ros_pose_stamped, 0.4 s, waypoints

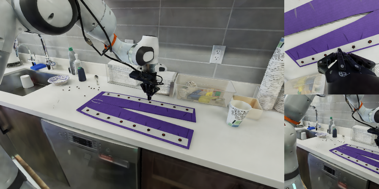R 676 -103 46, 0 -3 -100, 14 99 -3, 1. Camera 28 -467 481, 74 47 -49, 55 -84 1
pose: {position: {x: 0.6755, y: -0.1035, z: 0.0463}, orientation: {x: 0.072, y: 0.997, z: -0.016, w: 0.002}}
gripper: {position: 0.0010}

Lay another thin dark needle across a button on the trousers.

pose: {position: {x: 0.6858, y: -0.1015, z: 0.0446}, orientation: {x: 0.074, y: 0.997, z: -0.003, w: 0.000}}
gripper: {position: 0.0000}
